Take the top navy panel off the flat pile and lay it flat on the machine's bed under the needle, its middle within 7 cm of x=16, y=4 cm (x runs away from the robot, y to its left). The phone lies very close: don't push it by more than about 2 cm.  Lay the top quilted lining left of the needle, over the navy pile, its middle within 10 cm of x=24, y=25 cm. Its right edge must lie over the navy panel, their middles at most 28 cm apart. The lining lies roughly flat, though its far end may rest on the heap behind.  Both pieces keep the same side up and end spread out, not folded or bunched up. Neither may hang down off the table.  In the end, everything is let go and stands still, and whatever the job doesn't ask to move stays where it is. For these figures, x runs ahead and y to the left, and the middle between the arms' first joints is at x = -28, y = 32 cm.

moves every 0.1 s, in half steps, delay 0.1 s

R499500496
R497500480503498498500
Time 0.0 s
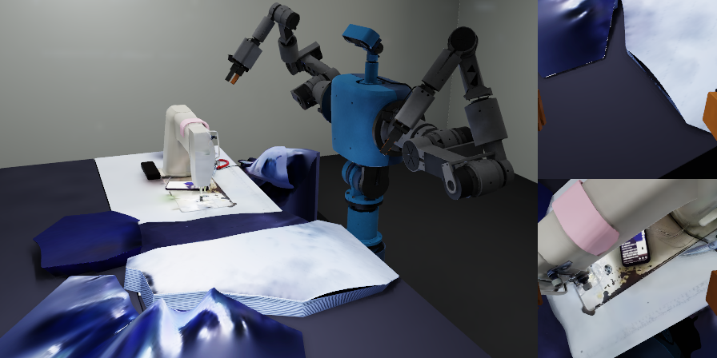C521 R465615808445581483519533592068 L565612586445583488520527594068

R492500459509494498500
R489502438512490499500
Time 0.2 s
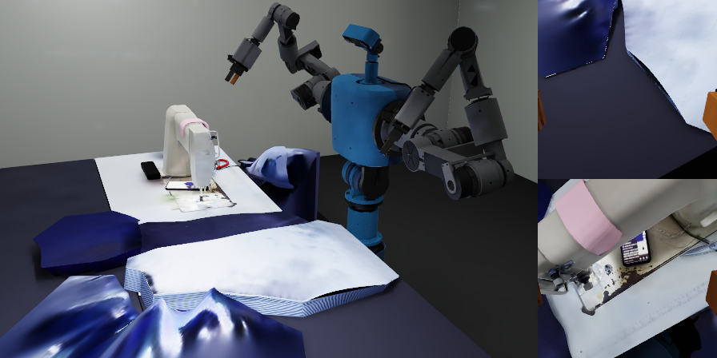C521 R465614805445582484518531593068 L565612586445583488520527594068

R490508420513488498500
R493516403515486496500
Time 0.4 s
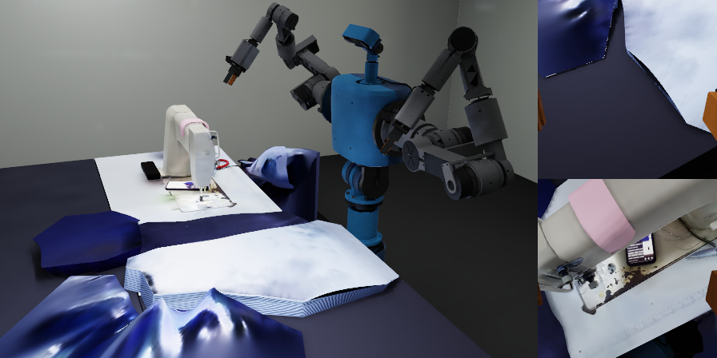C521 R463614798445582485514527595068 L565612586445583488520527594068

R498526387516484495500
R509540374517480492500
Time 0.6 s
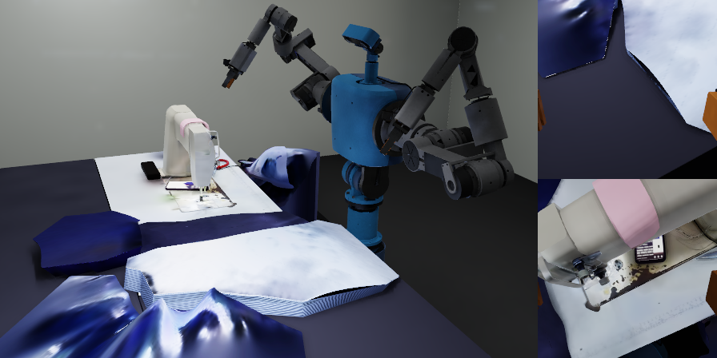C521 R463616787447584487510521597068 L565612586445583488520527594068

R520556366517478492500
R533568363516476491500
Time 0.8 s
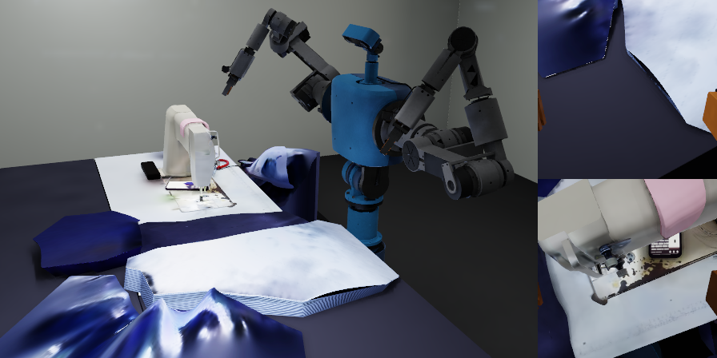C521 R463621773449585488503515599068 L565612586445583488520527594068

R547578365514474489500
R559584374513476488500
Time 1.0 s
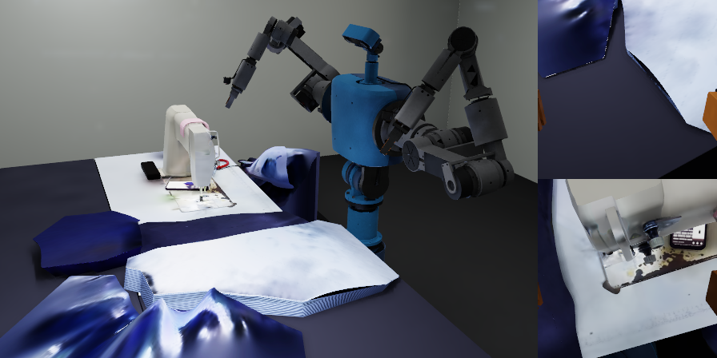C521 R466626762452587489496511599068 L565612586445583488520527594068

R570586386512476486500
R575584400510478487500
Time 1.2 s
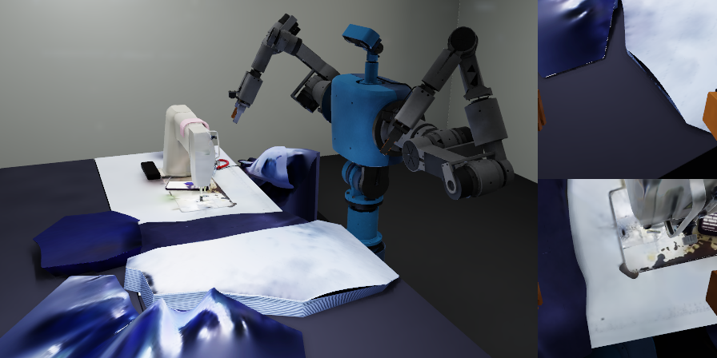C521 R474637745458590489485506599068 L565612586445583488520527594068

R575576417509482488500
R570564436506484488500
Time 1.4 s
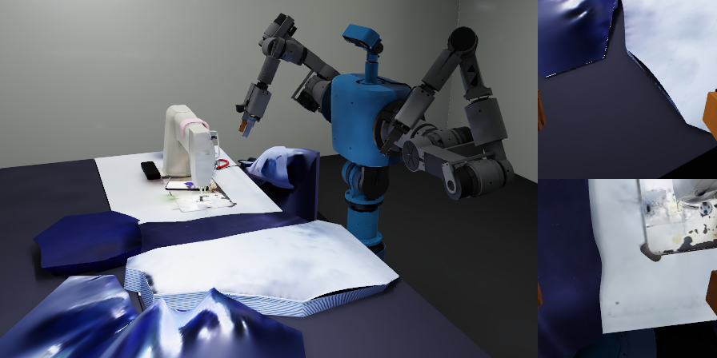C521 R479643737462592489479503598068 L565612586445583488520527594068

R555550457504488489500
R532530476504494495500
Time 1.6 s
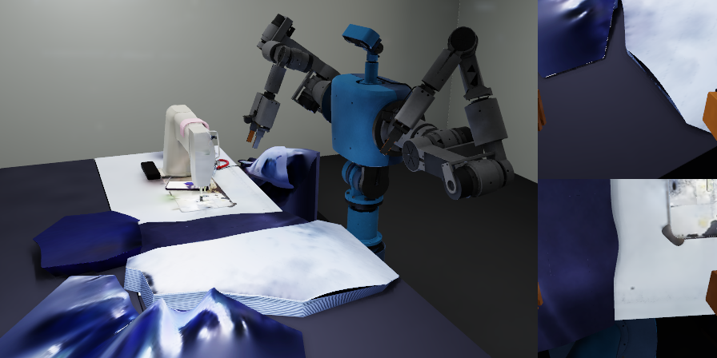C521 R488651728467594488472502596068 L565612586445583488520527594068

R513512490
R504504499
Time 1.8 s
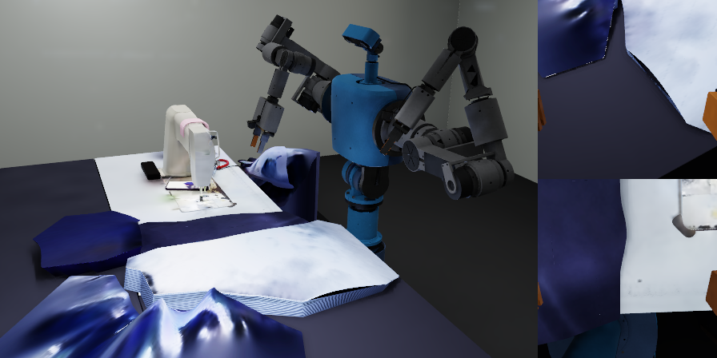C521 R490654726468594489470501595068 L565612586445583488520527594068

hold
hold
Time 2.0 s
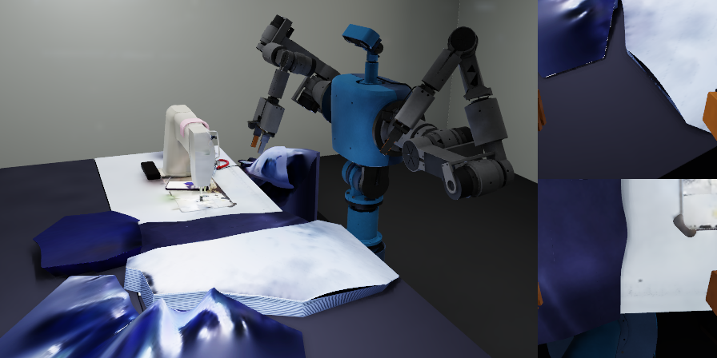C521 R491654726468594489470501595068 L565612586445583488520527594068

hold
R500510497499500496500
R493530490497498490500
R486558481497498482500
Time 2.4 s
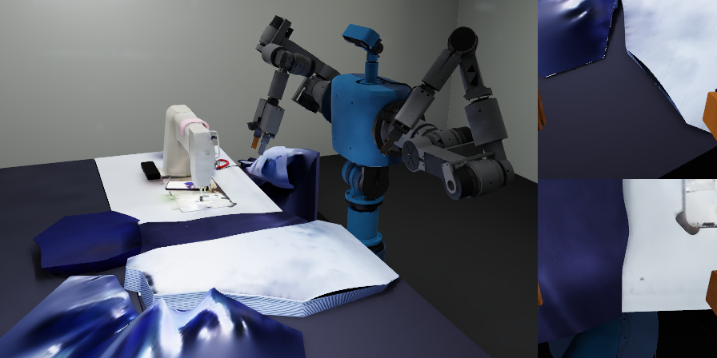C521 R491656725470595488470502595068 L565612586445583488520527594068

R482586479495496476500
R484608482494496475500
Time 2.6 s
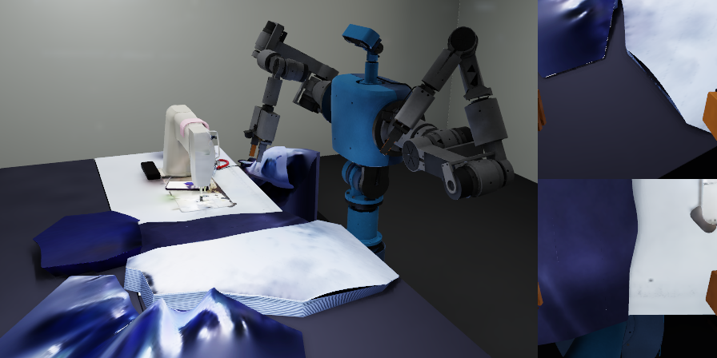C521 R489663723477596486468506595068 L565612586445583488520527594068

R487620490494498475500
R495624496498498477500
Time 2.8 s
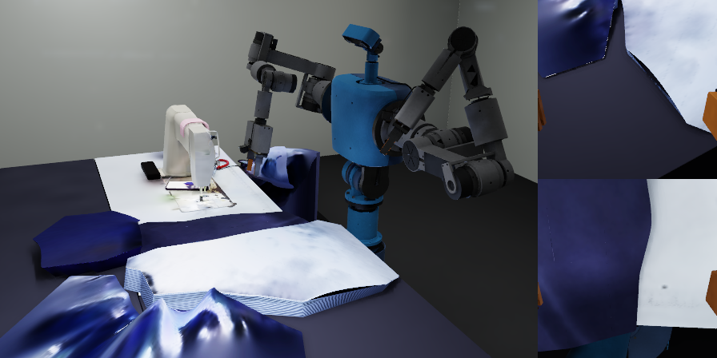C521 R487675721486598483467512594068 L565612586445583488520527594068

R502616506500500480500
R507594510498500484500
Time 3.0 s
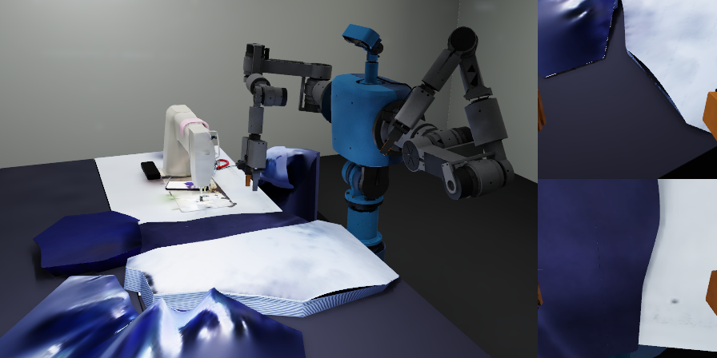C521 R486685721492598482468514593068 L565612586445583488520527594068

R506558508498500491500
R502522503
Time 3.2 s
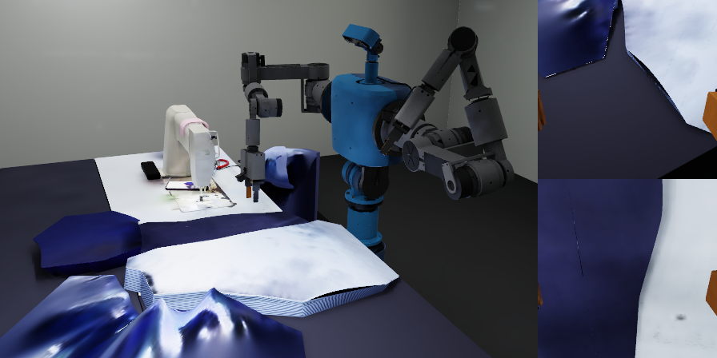C521 R487697722499598482468517593068 L565612586445583488520527594068

R503506500
hold
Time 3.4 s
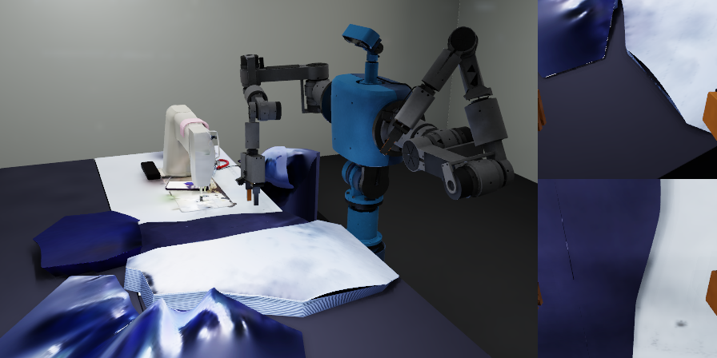C521 R487698722500598482468517593068 L565612586445583488520527594068

hold
hold
R500510500502500499471
